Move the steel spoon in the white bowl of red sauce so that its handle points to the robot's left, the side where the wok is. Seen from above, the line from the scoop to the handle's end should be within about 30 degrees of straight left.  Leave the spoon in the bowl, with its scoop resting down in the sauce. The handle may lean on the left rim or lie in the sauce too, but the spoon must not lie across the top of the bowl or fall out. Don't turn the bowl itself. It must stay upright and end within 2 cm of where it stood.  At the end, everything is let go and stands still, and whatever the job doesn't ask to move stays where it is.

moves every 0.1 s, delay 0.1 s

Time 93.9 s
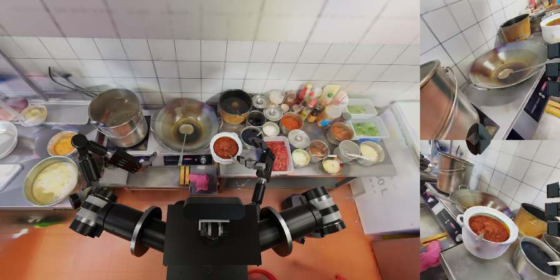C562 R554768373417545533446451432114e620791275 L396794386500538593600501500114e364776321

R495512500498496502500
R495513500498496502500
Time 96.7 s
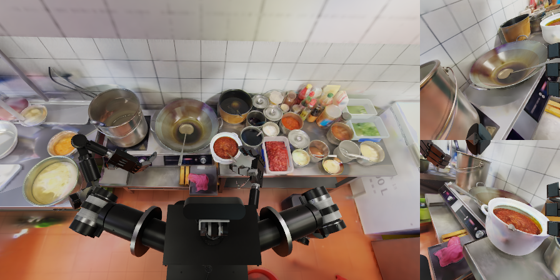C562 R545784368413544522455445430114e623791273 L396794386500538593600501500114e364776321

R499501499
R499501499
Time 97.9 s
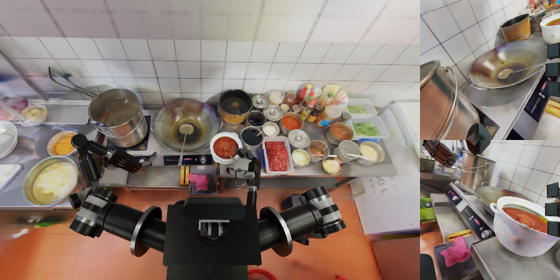C562 R540789364412543518458445428114e623791272 L396794386500538593600501500114e364776321

R492508495500497499500
R491504494500496500500
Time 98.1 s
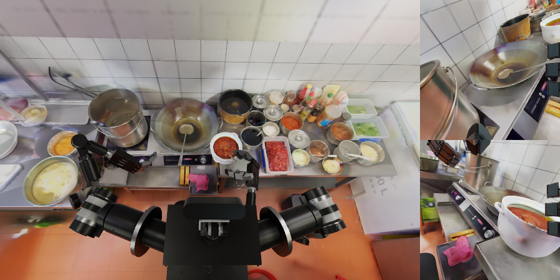C562 R538791363411543516460445427114e623791273 L396794386500538593600501500114e364776321

R490501491500496500500
R490501490500496500500
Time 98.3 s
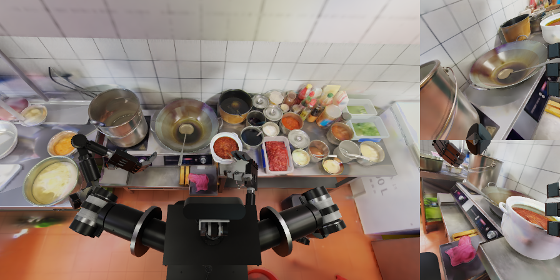C562 R536791361411543514462445426114e623791273 L396794386500538593600501500114e364776321

R491501491500496500500
R491501492500495500500
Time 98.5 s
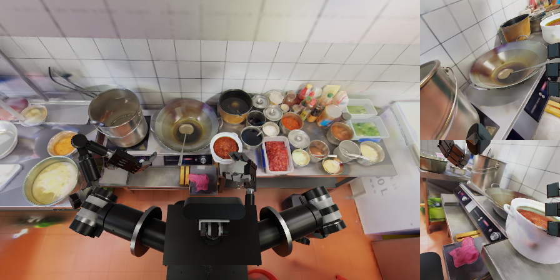C562 R534791359410543511464445424114e624791273 L396794386500538593600501500114e364776321

R490500492500495500500
R489499492500495500500
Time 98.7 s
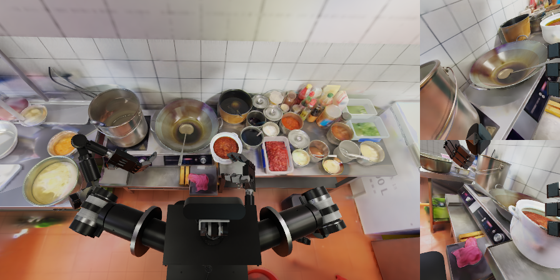C562 R532791357410543508467445423114e625791273 L396794386500538593600501500114e364776321

R491499493500496500500
R491500495501496500500
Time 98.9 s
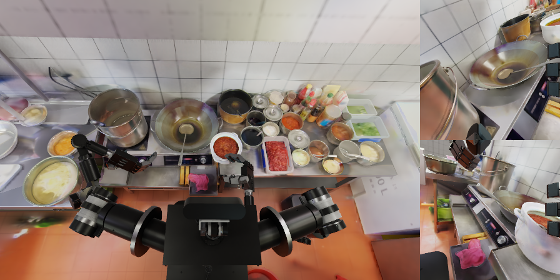C562 R530791356410543505470445422114e625791273 L396794386500538593600501500114e364776321

R488500495501495500500
R487499495500495500500e498499496
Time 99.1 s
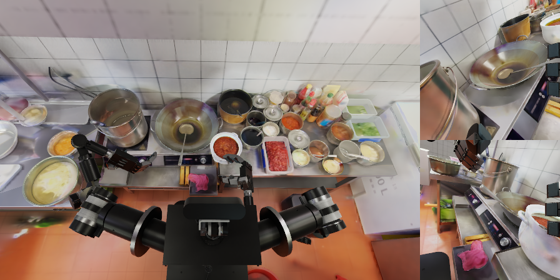C562 R527791354410543502473446420114e625791273 L396794386500538593600501500114e364776321

R491499496500497500500e498499494
R491500497500496500500
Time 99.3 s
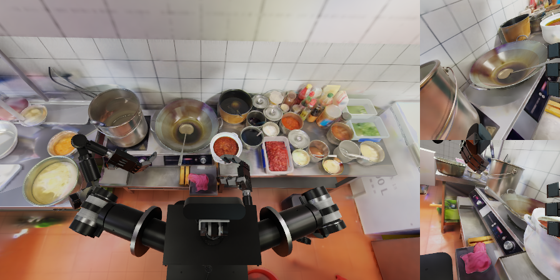C562 R525791353410543499475446420114e625791273 L396794386500538593600501500114e364776321

R488500499500495500500
R486500499500494500500
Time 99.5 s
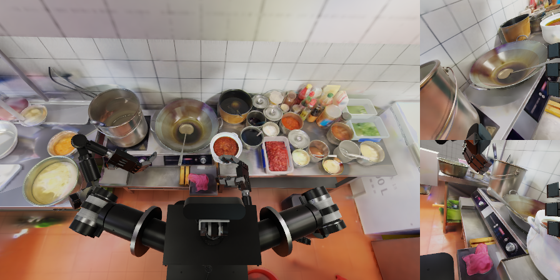C562 R523790353410543496478446419114e624791273 L396794386500538593600501500114e364776321

R491499499500496500500
R492500501500497500500
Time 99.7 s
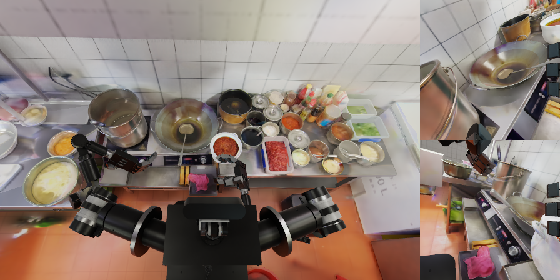C562 R520791353410543492481446418114e624791275 L396794386500538593600501500114e364776321

R488500503500495500500
R487499503500494500500
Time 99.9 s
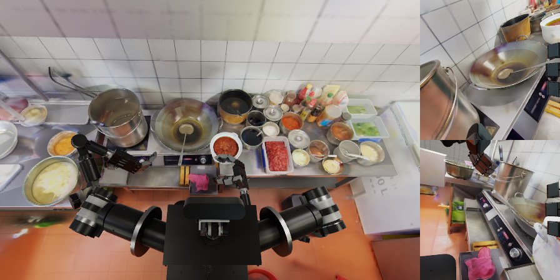C562 R517790354411543488485446417114e624792277 L396794386500538593600501500114e364776321

R488500504500494500500e498501504
R488500506500494500500e498501505
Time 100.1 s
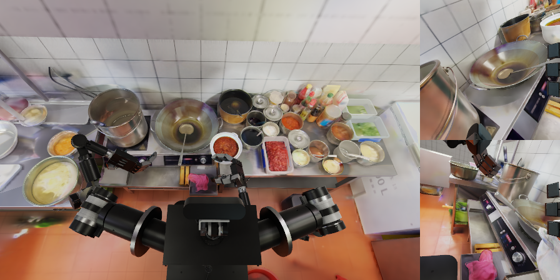C562 R515790354411543484488446417114e624792278 L396794386500538593600501500114e364776321

R489500507500495500500
R490500508500495500500
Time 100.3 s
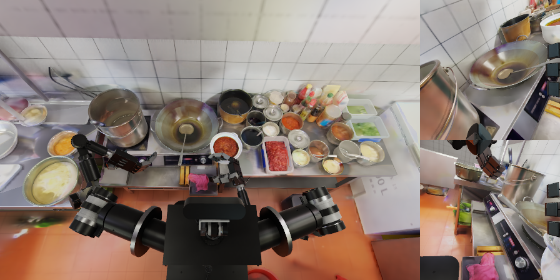C562 R512790355412543481491446417114e623792279 L396794386500538593600501500114e364776321

R491500510500494500500
R491500511500494500500
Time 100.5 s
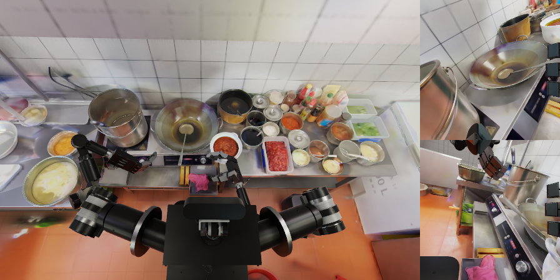C562 R510790357413543477495446416114e623792282 L396794386500538593600501500114e364776321

R495500506500497500500
R496500507500497500500
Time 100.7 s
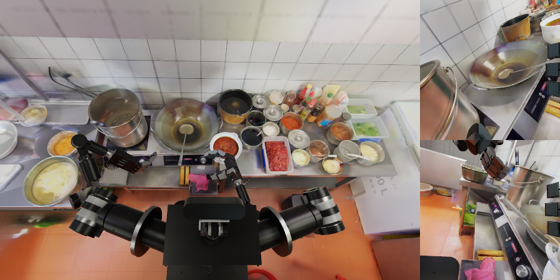C562 R509790359413543475497446416114e623793285 L396794386500538593600501500114e364776321

R494500511500495500500
R494500513500495500500
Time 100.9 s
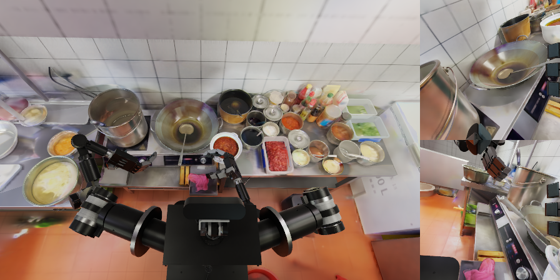C562 R508790361414543472500446416114e623793287 L396794386500538593600501500114e364776321

R496500509500497500500
R497500509500497500500
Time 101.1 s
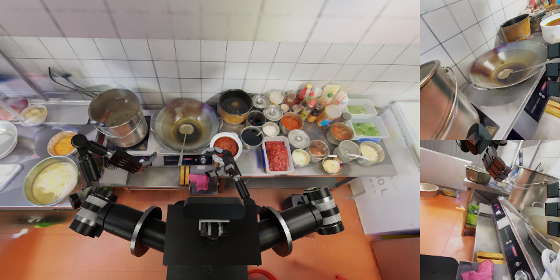C562 R507791363415543469503446416114e623793290 L396794386500538593600501500114e364776321

R497500513500495500500
R497500515500495500500
